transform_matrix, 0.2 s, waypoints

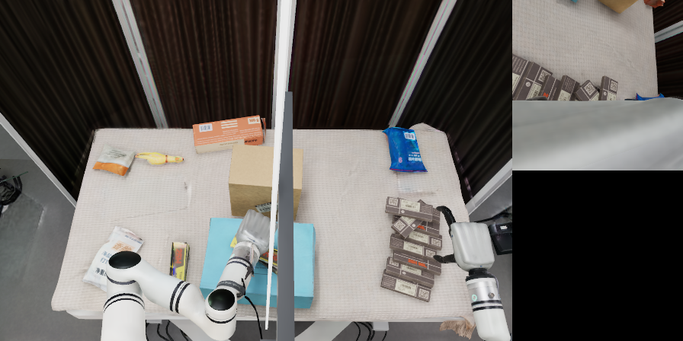R 365 -401 202, 48 51 -71, 83 1 56, 106, tips -24 62 142, -31 155 142, -31 76 88, -43 78 70, -59 76 60. L 338 29 162, -3 -10 -99, 93 -37 1, 60, tips 0 83 130, 17 130 150, 19 75 87, 34 77 76, 49 78 63. Camera -33 17 1200, 49 2 -87, 3 -100 -1
right matrix: -0.292 0.825 0.483 0.365 0.862 0.008 0.507 -0.401 0.415 0.565 -0.714 0.202; gripper: 0.106; thumb: -0.024 0.062 0.142; index: -0.031 0.155 0.142; middle: -0.031 0.076 0.088; ring: -0.043 0.078 0.070; little: -0.059 0.076 0.060
left matrix: 0.369 0.929 -0.026 0.338 0.924 -0.369 -0.102 0.029 -0.104 0.014 -0.994 0.162; gripper: 0.060; thumb: 0.000 0.083 0.130; index: 0.017 0.130 0.150; middle: 0.019 0.075 0.087; ring: 0.034 0.077 0.076; little: 0.049 0.078 0.063

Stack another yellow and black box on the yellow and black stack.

left matrix: 0.366 0.930 -0.026 0.339 0.925 -0.367 -0.095 0.032 -0.098 0.010 -0.995 0.161; gripper: 0.066; thumb: 0.000 0.083 0.129; index: 0.017 0.129 0.150
